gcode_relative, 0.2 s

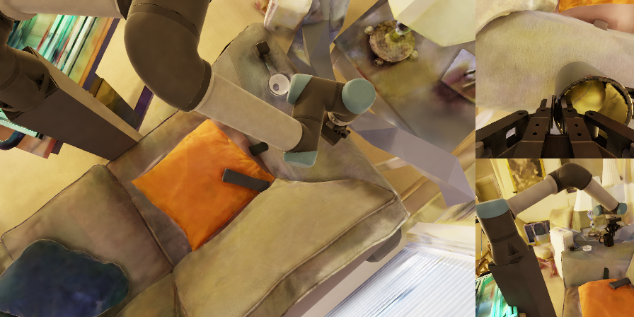R 535 620 379, 1 0 -100, -98 -17 -1, 6. Camera 571 236 1350, -13 10 -99, 61 79 0

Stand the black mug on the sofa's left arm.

G91 G1 X0.5 Y3.5 Z-12.4 A0.0 B0.0 C0.0 S0.2
